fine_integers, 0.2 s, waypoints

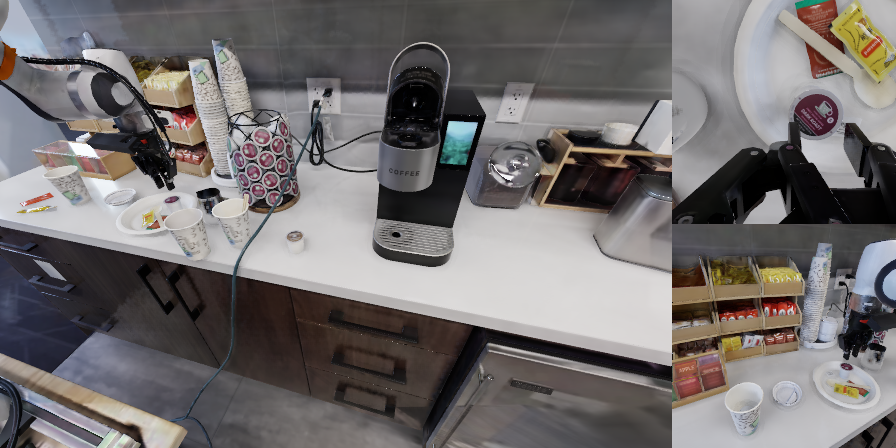R 582 127 101, 0 0 -100, 0 100 0, 37. Camera 57 -590 495, 75 26 -61, 31 -95 -3
58207,12719,10078,11,-31412,67,3707

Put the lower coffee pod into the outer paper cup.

58077,12915,10186,-47,-31392,-1,3765
